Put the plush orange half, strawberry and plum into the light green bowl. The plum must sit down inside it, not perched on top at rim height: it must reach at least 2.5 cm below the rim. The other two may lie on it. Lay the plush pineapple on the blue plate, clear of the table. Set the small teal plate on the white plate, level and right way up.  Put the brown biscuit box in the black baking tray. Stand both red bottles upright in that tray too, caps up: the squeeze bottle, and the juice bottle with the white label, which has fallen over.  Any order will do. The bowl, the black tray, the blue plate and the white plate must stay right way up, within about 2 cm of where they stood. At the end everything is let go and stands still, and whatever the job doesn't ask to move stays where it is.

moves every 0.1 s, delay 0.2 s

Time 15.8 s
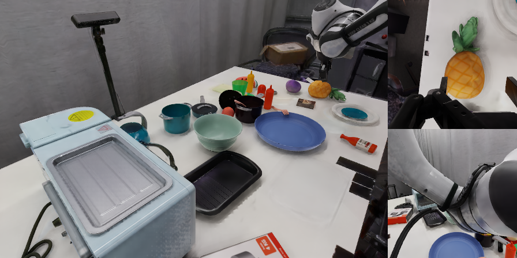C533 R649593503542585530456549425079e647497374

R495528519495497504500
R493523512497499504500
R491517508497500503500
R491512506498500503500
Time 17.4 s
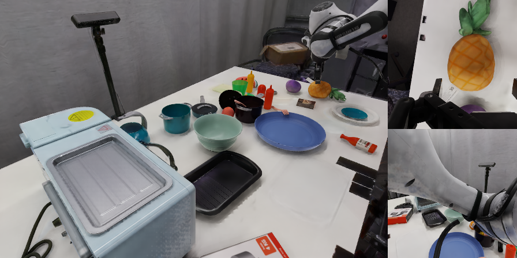C533 R648601512536589527458541419088e648512381

R502500498
R502500498
R501500498
R501500498
R501500498
R500500498
R500500498
R499499498
hold
R500498499
R500498499
R500498499
R504508502
R508518506
R512530509500501500500
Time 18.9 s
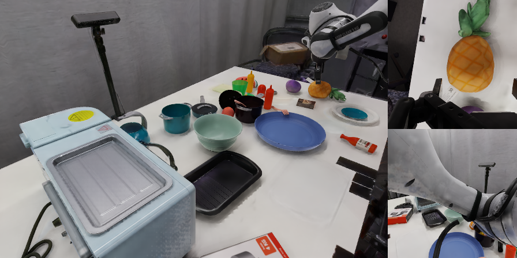C533 R648601512536589527458541419088e648512381

R513539514
R512541518
R510539522
R507531522503500502500
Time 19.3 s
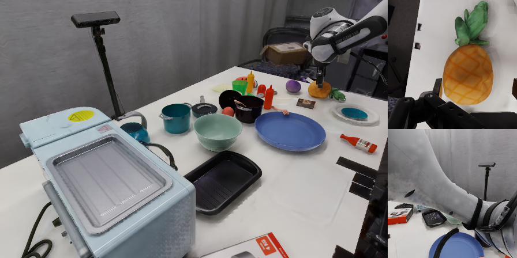C533 R652607511538589524457540419088e649514382

R505524522503499502500
R503515519503499502500
R502510517502499502500
R501508514
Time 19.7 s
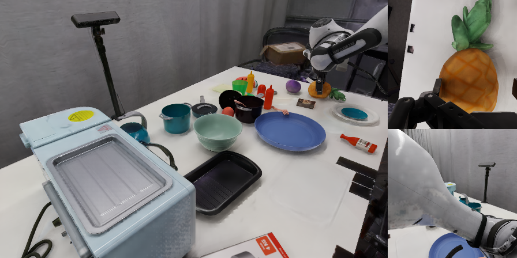C533 R655615513538589524457540419088e649521384

R501507513
R501507511501499501460
R501507511501499501460
R501506510501499501460
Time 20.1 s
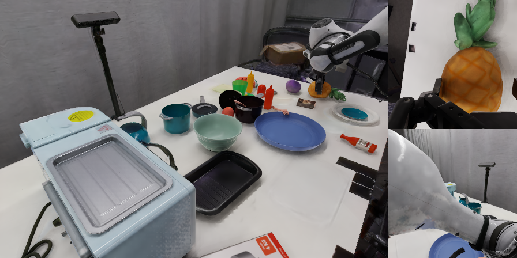C533 R655615514537589525456541420086e649523385

R500506507501499501460
R499509503500500501460
R499509503500500501460
R499509503500500501460
